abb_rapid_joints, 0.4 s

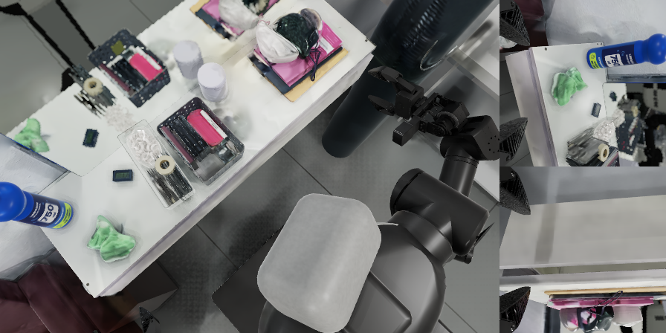R joints 19 -8 -69 -102 40 -60 52, 300 -541 -36, 90 2 -43, 43 -5 90, 92. L joints 44 29 95 -162 103 78 -1, 270 333 119, 78 -21 -58, -27 -96 -1, 92. Camera 164 62 880, 20 -18 -96, -68 -73 0
T_ROB_R: MoveAbsJ [19.3,-7.9,-69.1,-101.6,39.6,-60.3,52.3], vmax, fine, tool0;
T_ROB_R: g_MoveTo 92.4;
T_ROB_L: MoveAbsJ [44.0,29.3,94.7,-161.7,103.3,78.2,-0.5], vmax, fine, tool0;
T_ROB_L: g_MoveTo 92.4;

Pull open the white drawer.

T_ROB_R: MoveAbsJ [18.6,-7.4,-69.2,-100.8,47.5,-63.0,45.3], vmax, fine, tool0;
